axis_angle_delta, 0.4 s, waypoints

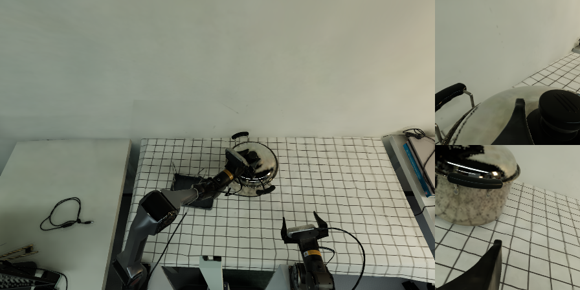R 173 -287 172, 94 3 -33, 12 -96 26, 100. L 419 -131 188, 69 -71 -13, -71 -70 0, 56. Camera -119 -26 1066, 56 3 -83, 2 -100 -3

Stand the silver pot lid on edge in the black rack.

left position: 0.1 -0.2 -0.4; rotation: 0.85 -0.53 -0.01 0.3; gripper: 1.4
